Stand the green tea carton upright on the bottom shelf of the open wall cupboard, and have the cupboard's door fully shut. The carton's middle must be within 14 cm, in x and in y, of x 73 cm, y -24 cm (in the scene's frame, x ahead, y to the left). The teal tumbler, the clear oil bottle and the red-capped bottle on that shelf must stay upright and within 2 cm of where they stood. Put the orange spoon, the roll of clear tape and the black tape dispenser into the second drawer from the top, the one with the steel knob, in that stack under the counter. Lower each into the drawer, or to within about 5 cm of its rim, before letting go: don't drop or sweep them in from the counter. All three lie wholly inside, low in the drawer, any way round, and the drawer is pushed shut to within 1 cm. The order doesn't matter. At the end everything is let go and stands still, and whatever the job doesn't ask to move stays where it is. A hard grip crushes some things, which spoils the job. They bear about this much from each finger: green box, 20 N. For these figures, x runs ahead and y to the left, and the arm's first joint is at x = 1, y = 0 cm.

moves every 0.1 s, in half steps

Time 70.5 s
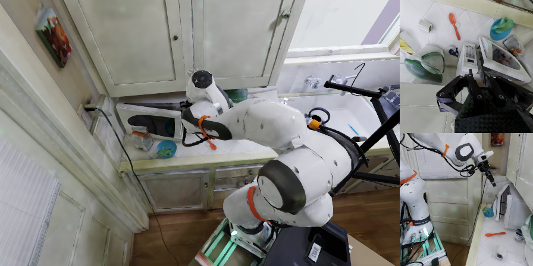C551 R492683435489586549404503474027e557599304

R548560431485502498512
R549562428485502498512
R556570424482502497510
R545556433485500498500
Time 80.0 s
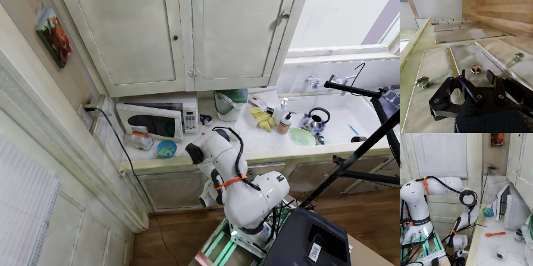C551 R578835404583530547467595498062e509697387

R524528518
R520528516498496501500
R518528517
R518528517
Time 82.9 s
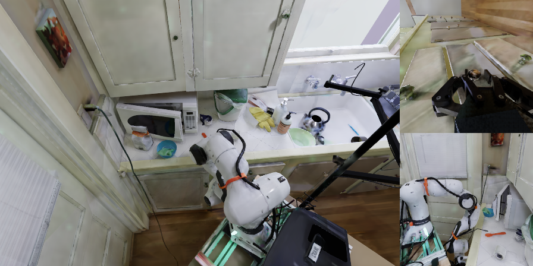C551 R584840408582530549467594497044e514701389

R500496500500500500460
R499500498500500500461
R497504499498500501466
R497504499498500501466
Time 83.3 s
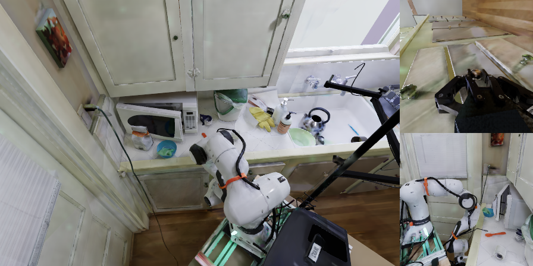C551 R584839408582529549468595497035e514701389

R497504499498500501466
R497504499
R497504499
R497504499
R497504499
R497504499
R497504499
R497504499
R497504499
R497504499
R497504499
R497504499
R497504499
R497504499
R497504499
R497504499
R497504499
R497504499
R500504488498502501490
R499504477498504501490
R502504456496508500490
R504504436496512500490
R507504415494518502490
R508504398493522500490
R509504392491522501490
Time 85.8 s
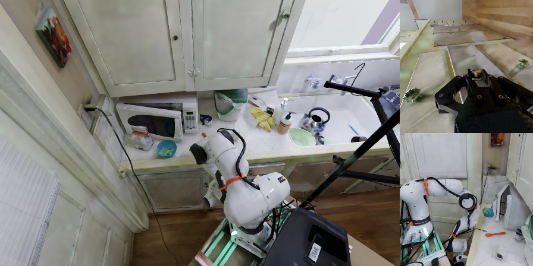C551 R584839404584530546468595497035e514701389

R508504398493522500490
R508504409494520502490
R505504430496516500490
R503504438497514502490
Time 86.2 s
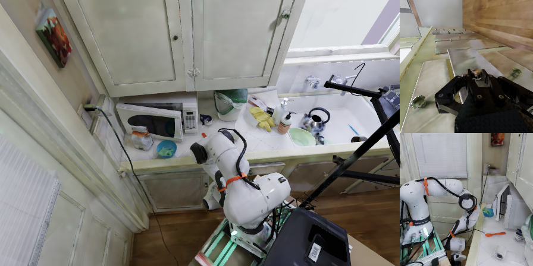C551 R585839394587531539468595496035e515701389

R505504445498512501490
R503504446498512501490
R504504443498512501490
R503504441498512501490
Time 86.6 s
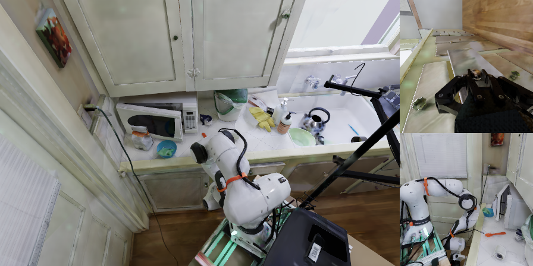C551 R586839392588531537468595496035e515700389

R504504440498512501490
R504504443498512501490
R504504450498510501490
R502504456500510500490
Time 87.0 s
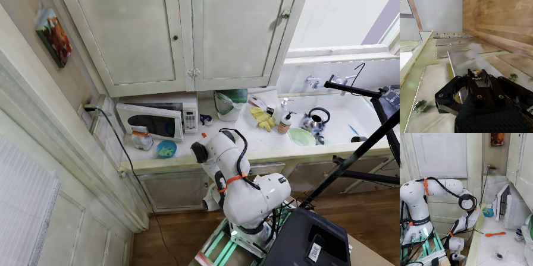C551 R586839389588532535468595495035e516700390

R503504460501508502490
R502504463501508502490
R502504463501508502490
R502504463501508502490
R502504463501508502490
R502504463501508502490
R502504463501508502490
R502504463501508502490
R502504463501508502490
R502504463501508502490
R502504463501508502490
R504504457501508502490
R502504451500510500490
R504504450500510500490
R504504450501508502490
R502504456501508502490
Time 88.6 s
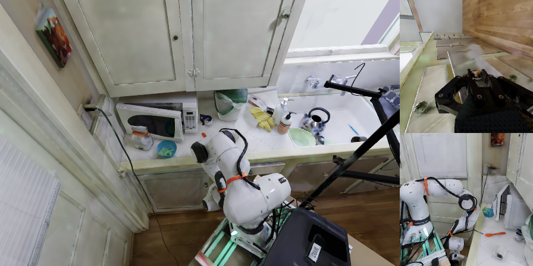C551 R586839388589532534468595495035e516700390

R502504458501508502490
R503504460501508502490
R501504461503508501490
R501504464503506501490
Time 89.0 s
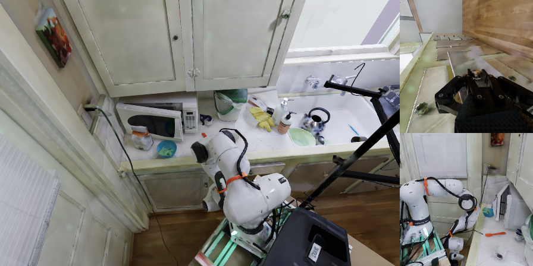C551 R586839386589532533468594495035e516701390

R502504470
R501504476
R499504484
R499504491
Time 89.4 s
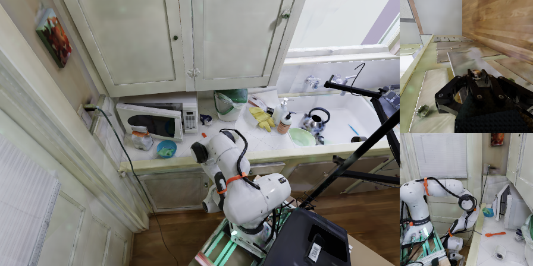C551 R587839383589532532468594495035e516701389

R500504496
R498504497
R498504497
R498504497
R498504497
R498504497
R498504497
R498504497
R498504497
R498504497
R499504498503502501518
R499504498503502501518
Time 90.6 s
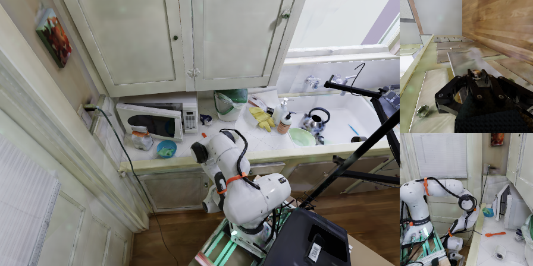C551 R586839383589533531467594495038e516701389

R498504497503502501518
R502498503505500497511
R510492512506498494500
R514490515506498494500
